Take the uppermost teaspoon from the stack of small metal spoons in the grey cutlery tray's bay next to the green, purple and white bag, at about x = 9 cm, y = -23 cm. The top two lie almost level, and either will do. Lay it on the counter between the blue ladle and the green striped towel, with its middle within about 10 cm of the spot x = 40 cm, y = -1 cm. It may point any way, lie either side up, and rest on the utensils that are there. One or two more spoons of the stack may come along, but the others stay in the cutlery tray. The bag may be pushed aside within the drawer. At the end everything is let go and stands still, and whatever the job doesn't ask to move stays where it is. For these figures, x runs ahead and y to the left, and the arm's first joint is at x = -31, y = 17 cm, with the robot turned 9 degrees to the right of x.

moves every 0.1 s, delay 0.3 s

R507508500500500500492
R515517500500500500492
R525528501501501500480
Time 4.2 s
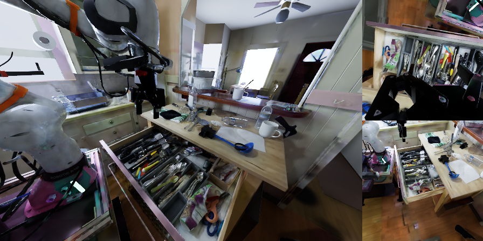C527 R469543335497598480415508552088e361464303

R532536501501502499486
R535538500502502499488
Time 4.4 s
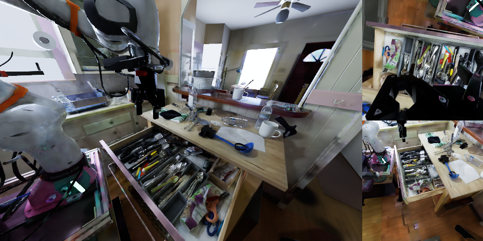C527 R470544335497598480415508552082e362464304

R536539501502502499483
R537538501503503499483
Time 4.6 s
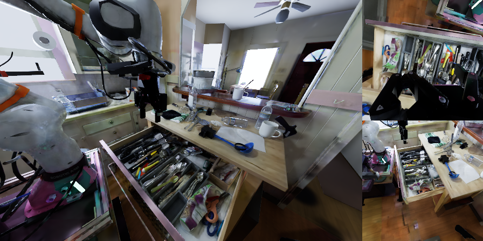C527 R473547335497598481415508552071e364463305

R537538502503503499484
R528527502503503500493
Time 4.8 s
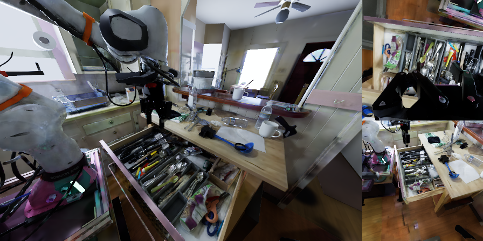C527 R477553335497598482416508553065e369462307

R529526503504503500484
R533526504504503499484
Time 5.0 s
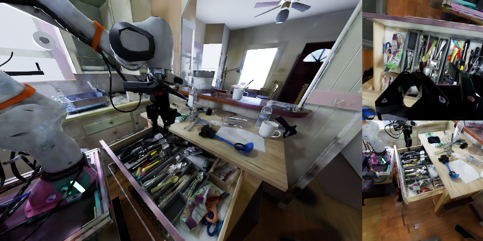C527 R482559335498598483417508555052e374460310

R538530504505504499487
R531523503504503499500
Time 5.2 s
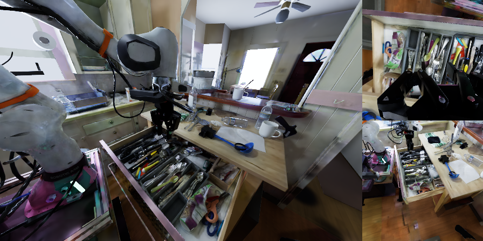C527 R484563335497599483417507556048e378460312

R533526503504503500478
R535527504504503499478
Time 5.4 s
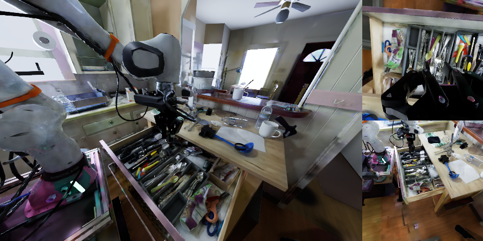C527 R488568336498599486419507558033e382459315

R539531504505503499482
R532524502504502499492
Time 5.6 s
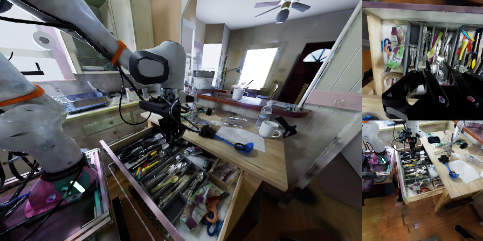C527 R491572336498599487420506560032e386459317

R533528502503502499500
R534530503504502499500
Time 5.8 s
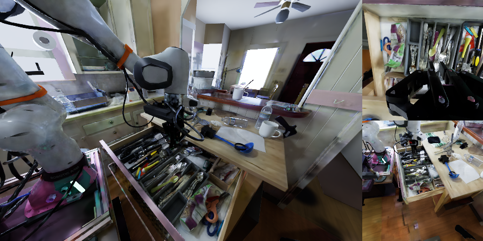C527 R496576336498599490422505562014e392460320

R537534503504503498500
R531527501503502499500
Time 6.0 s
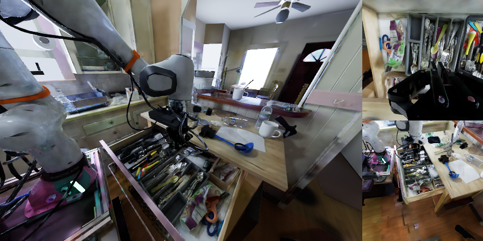C527 R499581336498600492423504564010e397460323

R531530500502502499500
R532533500503502499500
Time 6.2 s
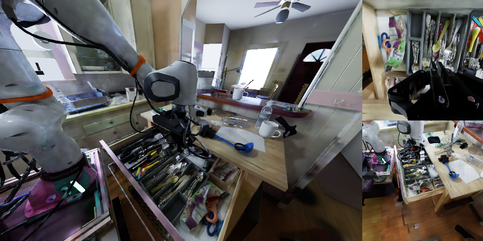C527 R503585337498600494425502566010e401461326

R535537500503502498500
R529529499502501498500
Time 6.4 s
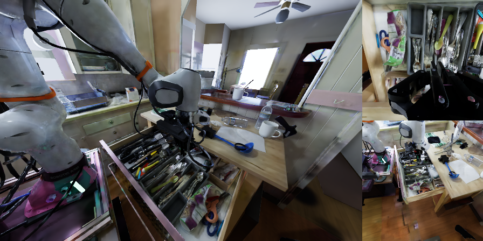C527 R505589337498600495426502567010e405462328

R528533500502501498500
R527536502
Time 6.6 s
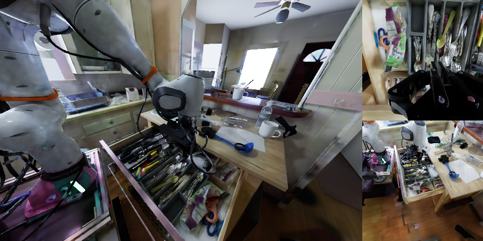C527 R508593337498600496427501568010e409464331

R528539503502501498500
R527542502
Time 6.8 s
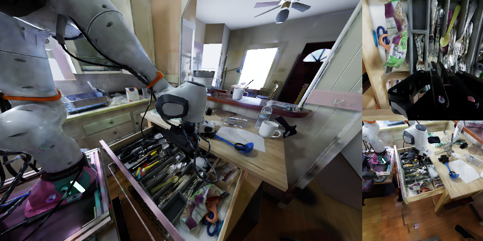C527 R512600337498600498428500570010e415467335

R525540501
R522536501
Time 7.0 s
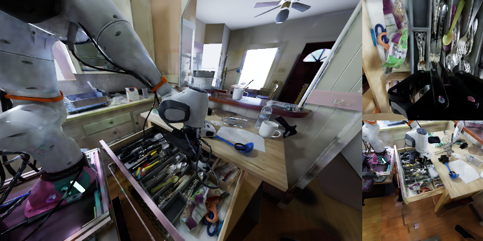C527 R514605337499600499429500570010e419469337

R519525502
R517520502
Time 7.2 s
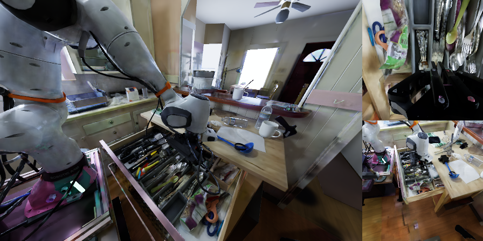C527 R516611337499600499430500571010e424473339

R515515502
R513513502
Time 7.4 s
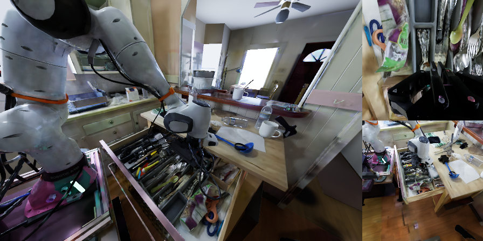C527 R518616337499600498430500571010e428476341

R512512502
R512512502
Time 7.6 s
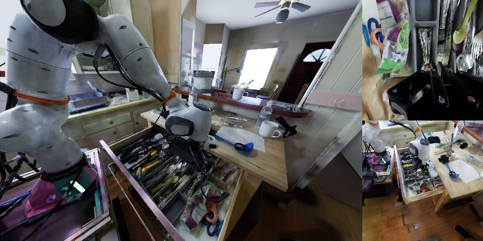C527 R519619337499600498430500571010e431478342

R511508502
R511508502
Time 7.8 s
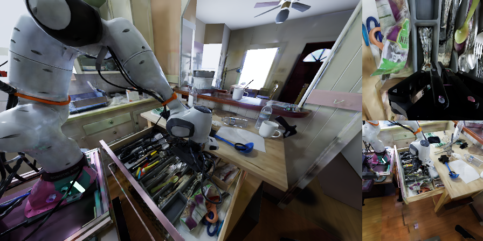C527 R519621337499600498430500571010e432479342

R510508502
R510509503
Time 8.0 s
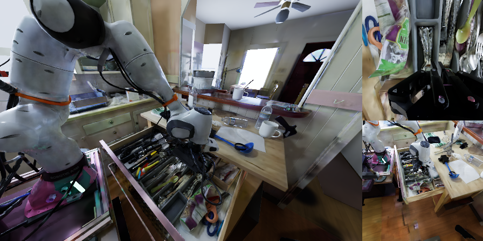C527 R520623337499600498430500571010e433480342

R510507502
R510505502
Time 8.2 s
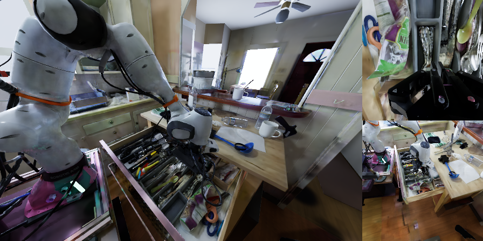C527 R520624337499600498430500571010e434480342

R510503502
R509501502
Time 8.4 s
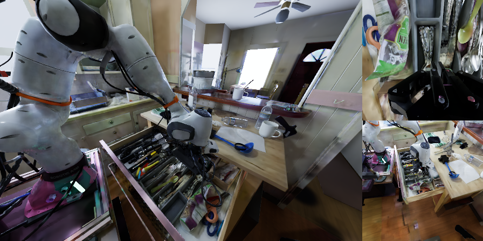C527 R520624337499600498430500571010e434481343

R509500502
R507500502
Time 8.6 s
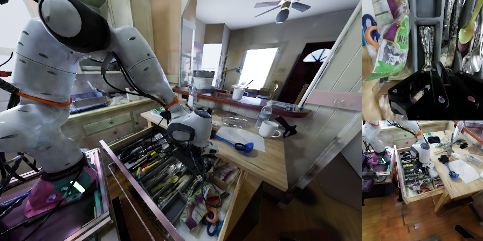C527 R520626337499600498430500571010e435482343

R505501501
R502501501
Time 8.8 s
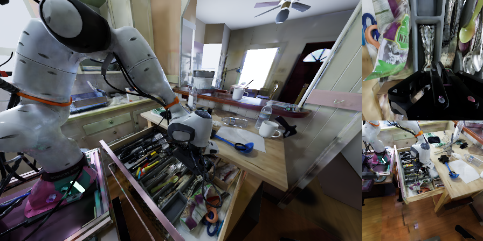C527 R521626337499600499429500571010e435482343

hold
hold
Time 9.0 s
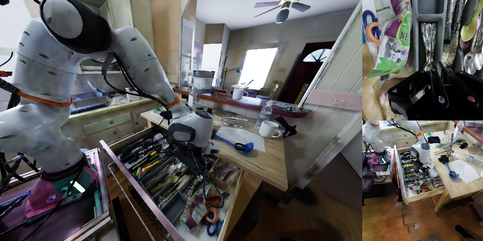C527 R522626338500600499429500571010e435482343

hold
hold
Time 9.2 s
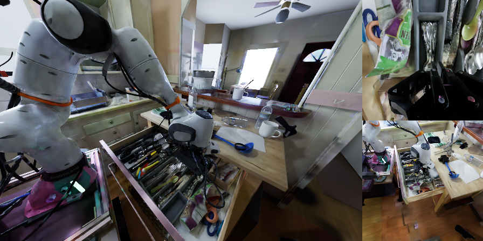C527 R523626338500600500429500570010e436482343

hold
R499508500
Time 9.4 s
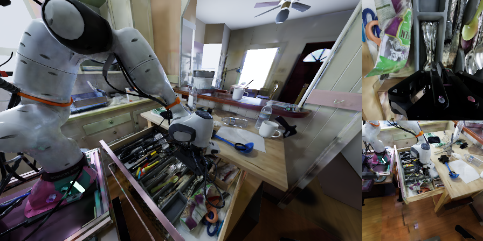C527 R523626338500600500429500570010e436483343

R498516501
R498525501
R498529500500499501500
R499528499
R501523499
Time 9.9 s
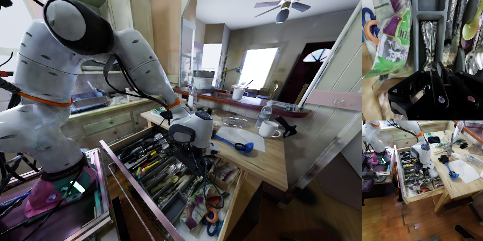C527 R522628338500600500429500570010e437483343

R503518499
R503514500
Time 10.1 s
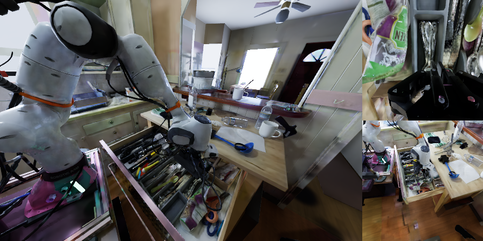C527 R522632338500600500429500570010e439485343

R503511500
R502510500
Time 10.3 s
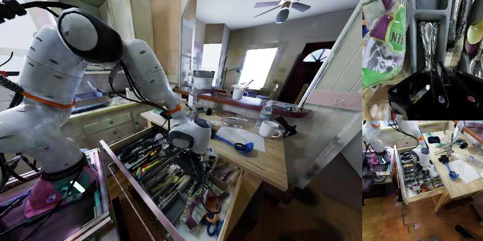C527 R521636338499600500429500570010e440487344

R502509500
R501510500
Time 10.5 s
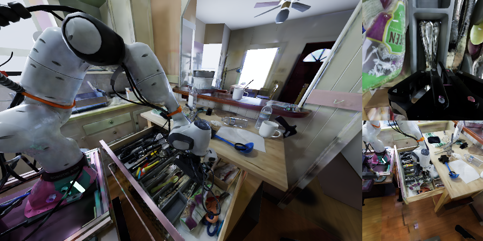C527 R521638338499600500429500570010e442489344

R501509501
R500507501
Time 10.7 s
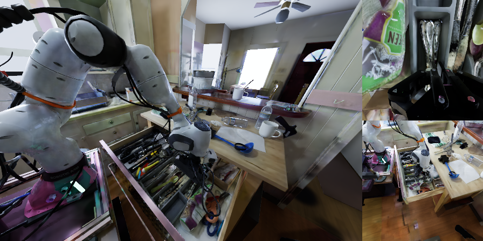C527 R522639338499600500429500570010e442490344

R500505502
R500504502
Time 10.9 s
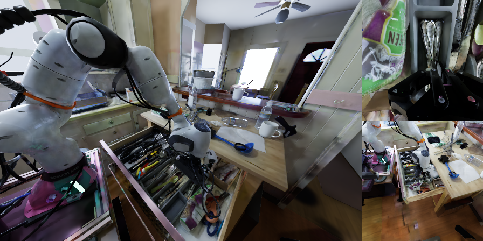C527 R522640338500600500429500570010e443490344

R500504502
R499504501500500500490
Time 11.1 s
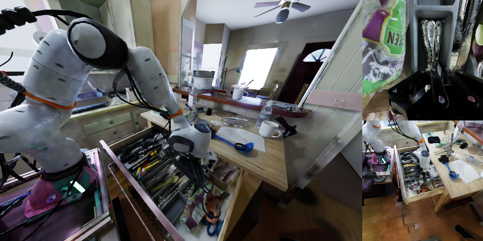C527 R522640338500600500429500570010e443491344

R499504501500500500490
R499504501500500500493
R499504501500500500495
R499504501500500500495
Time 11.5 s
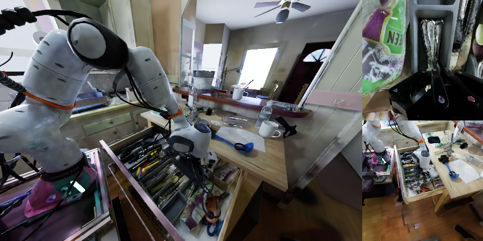C527 R522640338500600500429500570006e443491344

R499504501500500500495
R499504501
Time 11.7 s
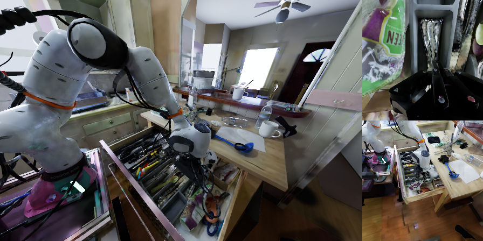C527 R522640338500600500429500570005e443491344

R499504501
R499504501
R499504501
R499504501
R499504501
R499504501
R499504501
R499504501
R499504501
R499504501
R499504501
R499504501
R499504501
R499504501
R499504501
R499504501
R499498501
R499493501
R499478501
R499463501
R497441503
R493422504
R484410511
